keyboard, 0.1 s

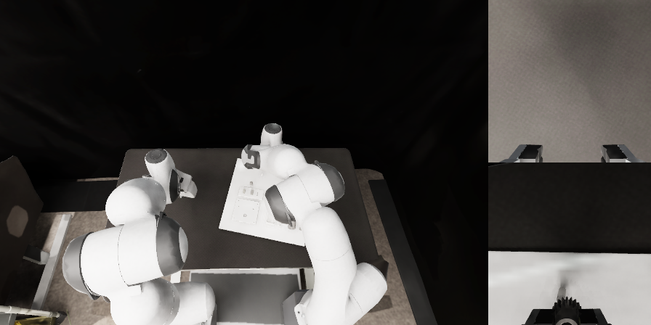R 122 1143 713, -1 100 0, 98 0 -19, 15. L -278 1020 495, 0 100 0, 98 0 -21, 39. Camera 1200, 1 84 54, 100 -1 0

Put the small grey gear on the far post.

R> x15
